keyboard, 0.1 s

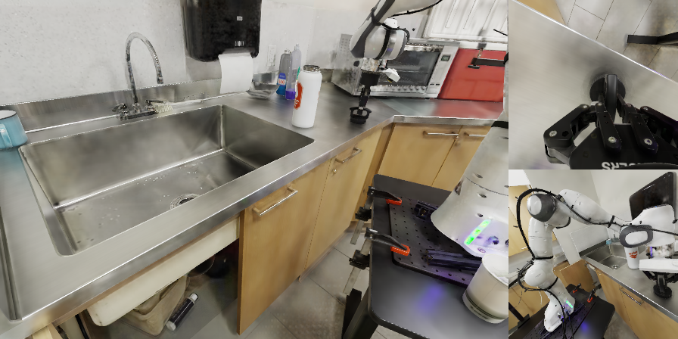R 485 312 1063, 0 100 1, -37 1 -93, 26. Camera 361, 3 51 86, 100 -5 0

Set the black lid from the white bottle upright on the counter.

> r2 z41
